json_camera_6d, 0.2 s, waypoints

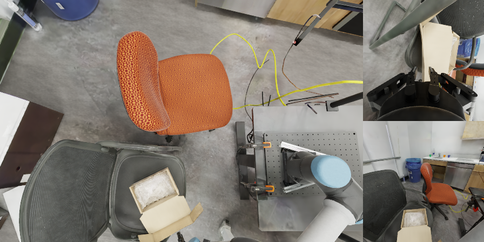R -7 643 1236, -35 -57 74, -26 -71 -66, 34. Camera 1868, 0 -15 -99
{"arm": {"position": [-0.007, 0.643, 1.236], "rotation": [-0.899, 0.426, -0.102, -0.259, -0.706, -0.659], "gripper": 0.034}}

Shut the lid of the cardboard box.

{"arm": {"position": [-0.012, 0.636, 1.246], "rotation": [-0.899, 0.426, -0.102, -0.254, -0.697, -0.671], "gripper": 0.034}}
